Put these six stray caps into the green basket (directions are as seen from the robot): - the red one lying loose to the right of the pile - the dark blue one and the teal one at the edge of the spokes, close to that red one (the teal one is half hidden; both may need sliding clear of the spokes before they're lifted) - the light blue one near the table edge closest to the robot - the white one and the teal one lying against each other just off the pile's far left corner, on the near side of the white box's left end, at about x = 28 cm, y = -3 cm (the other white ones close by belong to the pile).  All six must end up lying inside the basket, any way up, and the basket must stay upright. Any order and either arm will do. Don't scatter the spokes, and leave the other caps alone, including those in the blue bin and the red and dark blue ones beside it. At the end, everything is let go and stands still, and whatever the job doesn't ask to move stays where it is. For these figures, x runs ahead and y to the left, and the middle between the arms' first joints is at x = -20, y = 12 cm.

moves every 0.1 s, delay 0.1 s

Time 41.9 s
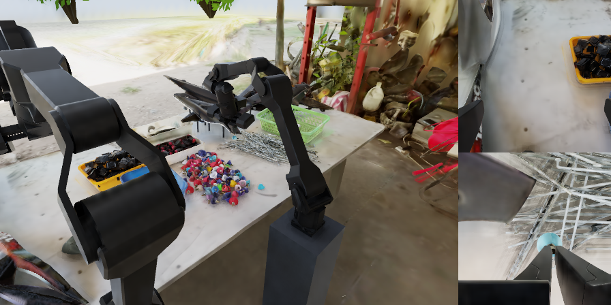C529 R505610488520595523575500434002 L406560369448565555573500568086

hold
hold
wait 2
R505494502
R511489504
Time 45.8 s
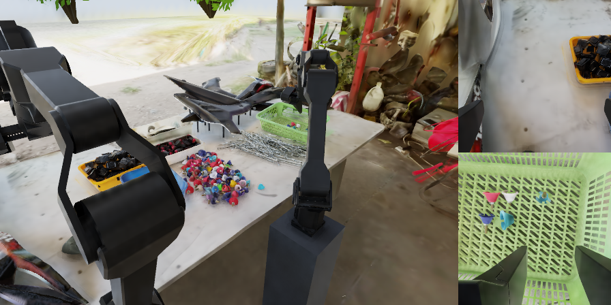C529 R573598502520591537582506443033 L406560369448565555573500568086

R462503438491480499500
R463502438490478500500
R463502438490476500500
R463501438490476499500
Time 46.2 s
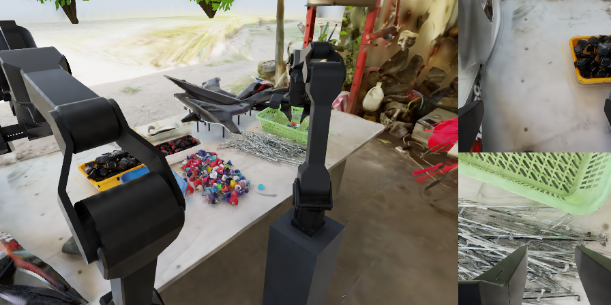C529 R558598477510595530595500470033 L406560369448565555573500568086

R463502438489475499500
R463501438489475499500
R463504439489475499500
R463507439489476499500
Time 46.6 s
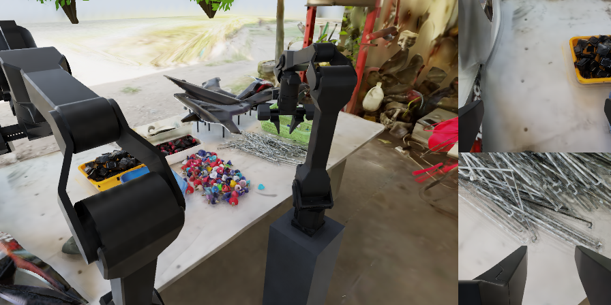C529 R542599453502598517600497505033 L406560369448565555573500568086

R466516442490478499500
R469523445491480500500
R474530455493484500500
R479533465495487500500
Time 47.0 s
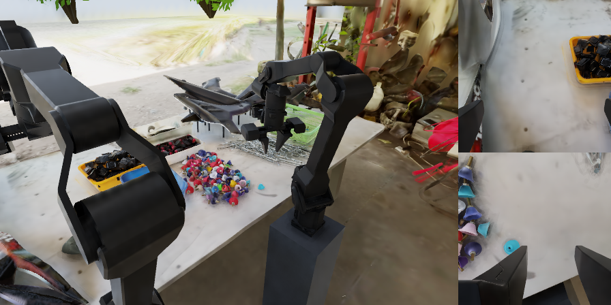C529 R530607431500600505594499533033 L406560369448565555573500568086

R486530477496492500500
R490527483497494500500
R494518489498496500500
R496513493
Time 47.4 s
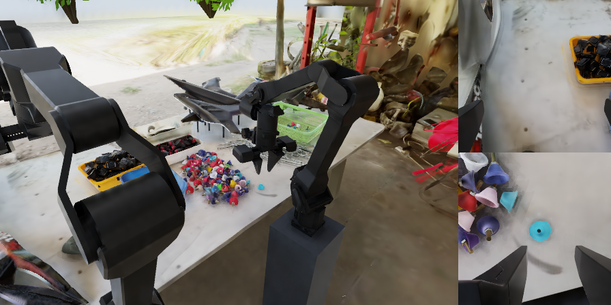C529 R526616424500600501591500541033 L406560369448565555573500568086

R499506498
R500502499
hold
hold
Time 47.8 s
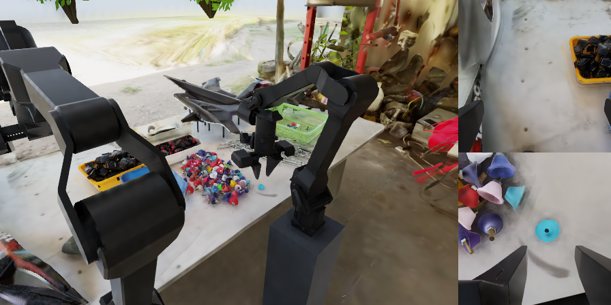C529 R525618423500600501591500542033 L406560369448565555573500568086

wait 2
R500506501
R498511502
R499516501
R499518501
R500517500
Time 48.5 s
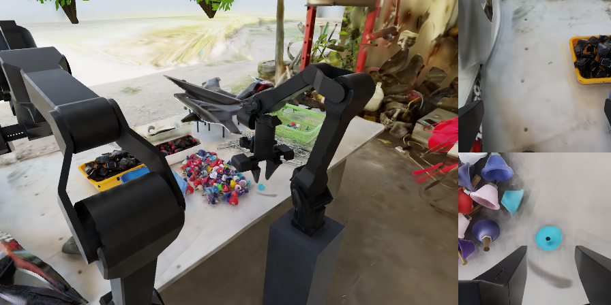C529 R525624423500600500591500542033 L406560369448565555573500568086

R500515501
R500511500
R500507500
R500503500500500500466
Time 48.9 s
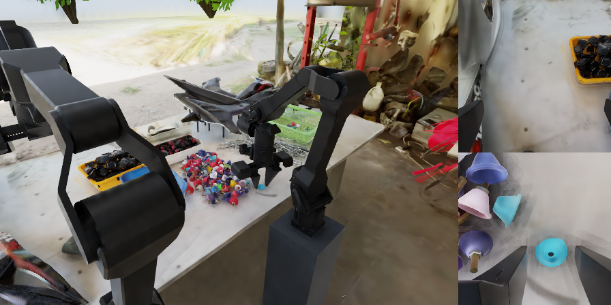C529 R525628423500600501591500542033 L406560369448565555573500568086

R500501500500500500466
R500500500500500500480
R501500500500500499483
R500500500500500499483
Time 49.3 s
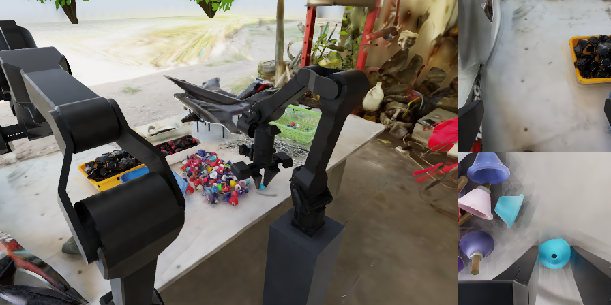C529 R524629423499600500590500543018 L406560369448565555573500568086

R500500500500500500483
hold
hold
R500493500
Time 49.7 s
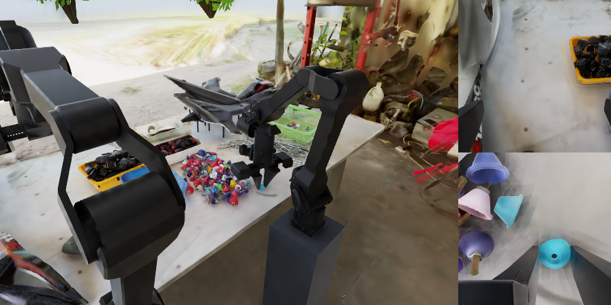C529 R525629423500600500591500542018 L406560369448565555573500568086

R500485500
R500475503
R500468505
R501474506
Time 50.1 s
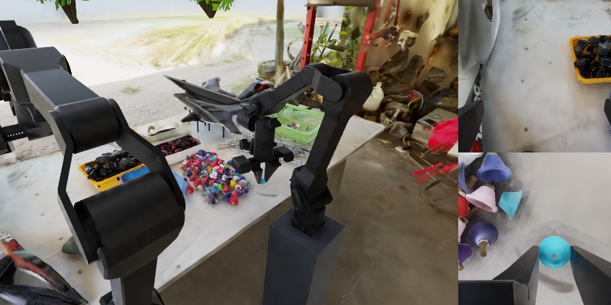C529 R525620424500600500591500542018 L406560369448565555573500568086

R502482504
R500492502
R500497501
hold
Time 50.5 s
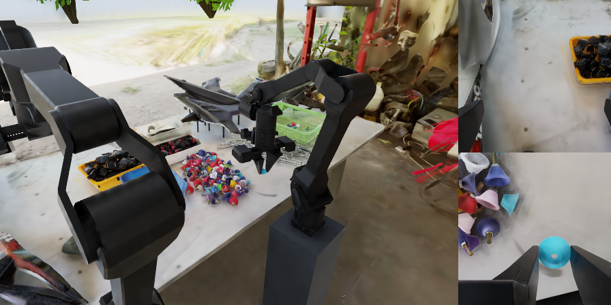C529 R525616425500600500591500542018 L406560369448565555573500568086

hold
hold
hold
R501493503501501500490
R502487507501502500490
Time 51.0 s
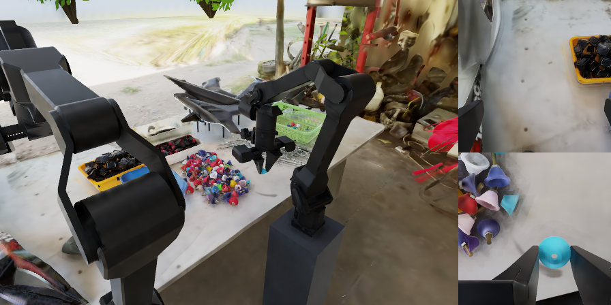C529 R525615426500600501591500542018 L406560369448565555573500568086

R506475517503506500490
R509466526505510501490
R514461540507515501490
R518461551508520501490
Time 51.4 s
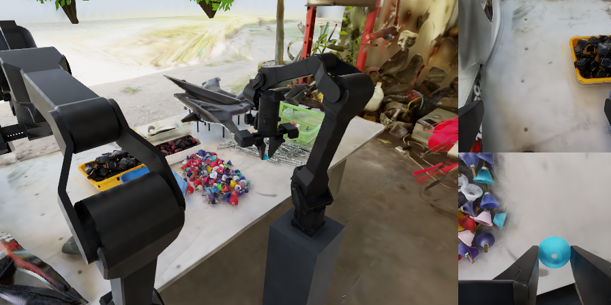C529 R529603436500600506595498530018 L406560369448565555573500568086

R521470560510524501490
R523480563511525501490
R525491565512527501490
R525496567512528501490
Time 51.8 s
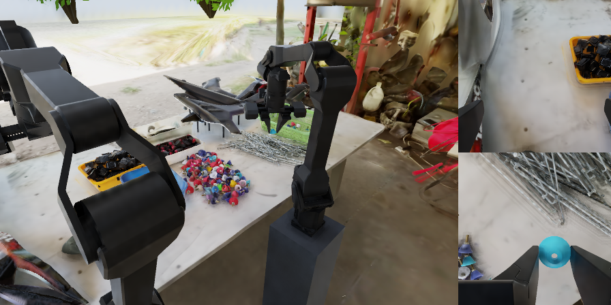C529 R537595457503598519600497500018 L406560369448565555573500568086

R525499568512528501490
R525499567512527501490
R525500567512525501490
R525500567511524501490
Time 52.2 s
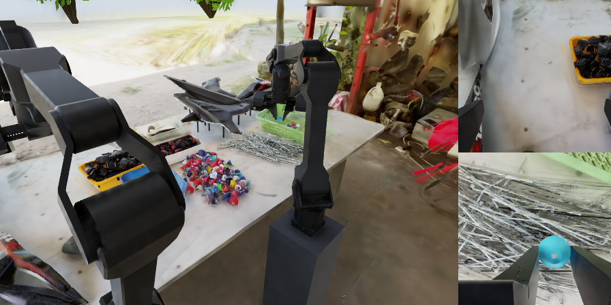C529 R547595484511594532593501463018 L406560369448565555573500568086

R524503564509521500490
R523506561507518500490
R520516550505511500490
R517524540503506501490
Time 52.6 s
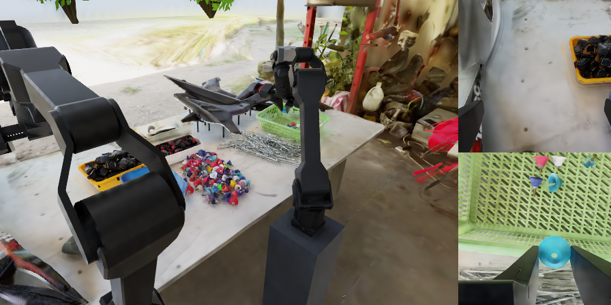C529 R557598512522590538578508438018 L406560369448565555573500568086

R513533529
R511538522
R508536514
R506531510
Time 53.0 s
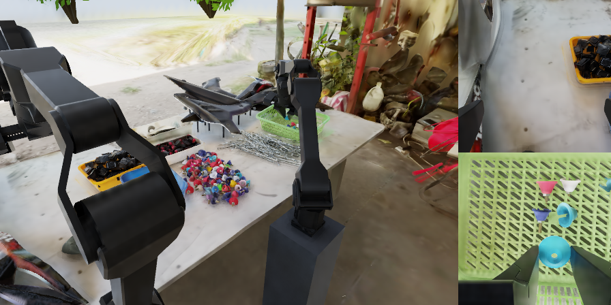C529 R562613521522590539577508437018 L406560369448565555573500568086

R504520506
R502514504
R501506501500500500514
R501501500500500500514
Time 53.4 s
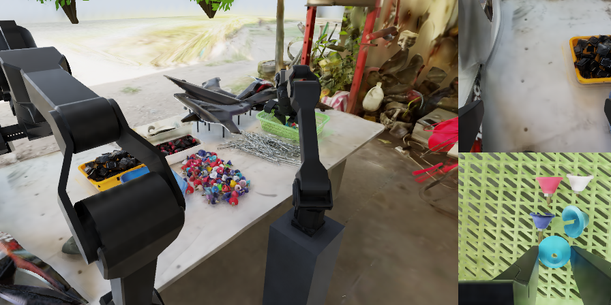C529 R563619522522590539577508437018 L406560369448565555573500568086

R500500500500500500513
hold
hold
hold
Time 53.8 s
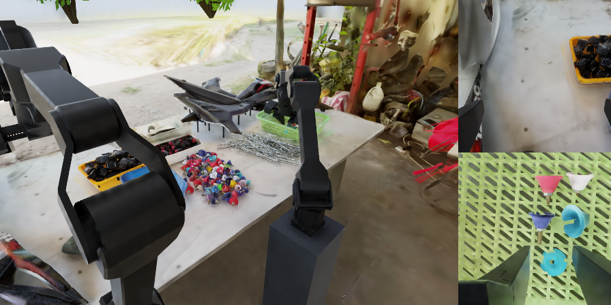C529 R563619522522590538577508437030 L406560369448565555573500568086

hold
R499491499
R499481498
R497464494501500499529
R496453489502500499529
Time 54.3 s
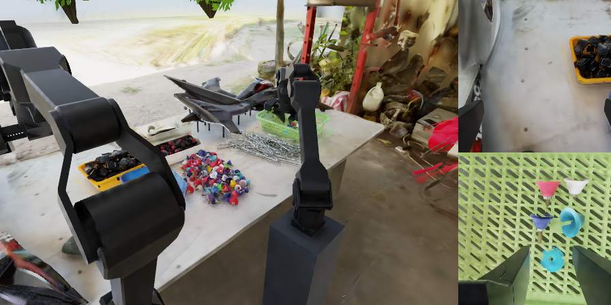C529 R563612521522590539577508437044 L406560369448565555573500568086

R496455487504500498516
R497461487506500497500
R498476489504500497500
R498484492503500498500
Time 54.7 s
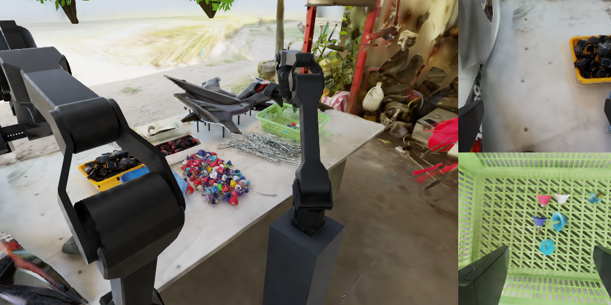C529 R561596517525586544577509437060 L406560369448565555573500568086

R499493497
hold
hold
hold
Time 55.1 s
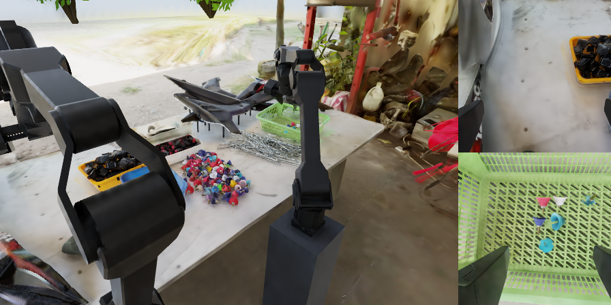C529 R561594516526585545578510438060 L406560369448565555573500568086

hold
hold
hold
hold
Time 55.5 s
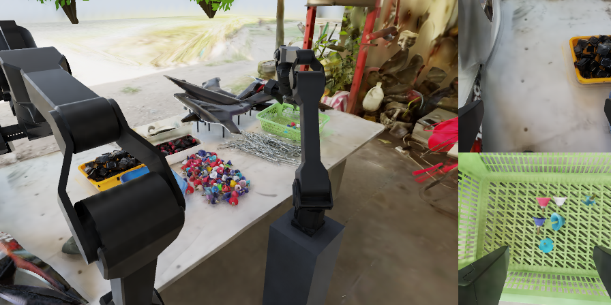C529 R561594516526585545578510438060 L406560369448565555573500568086

hold
hold
hold
hold
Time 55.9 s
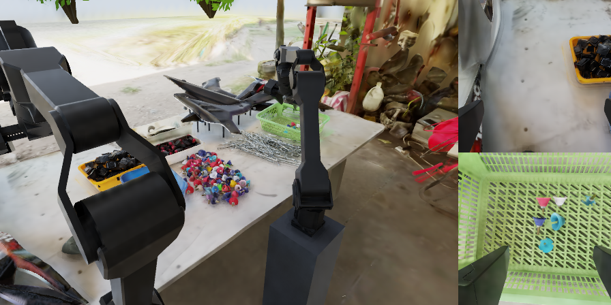C529 R561594516526585545578510438060 L406560369448565555573500568086

hold
hold
hold
hold
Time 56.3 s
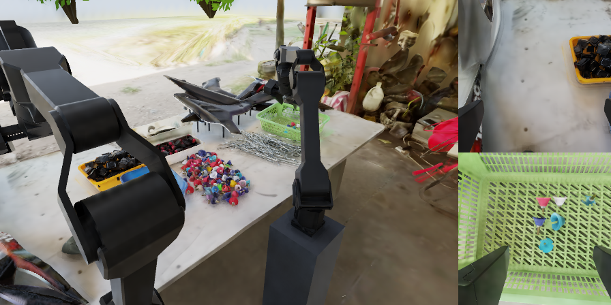C529 R561594516526585545578510438060 L406560369448565555573500568086

done
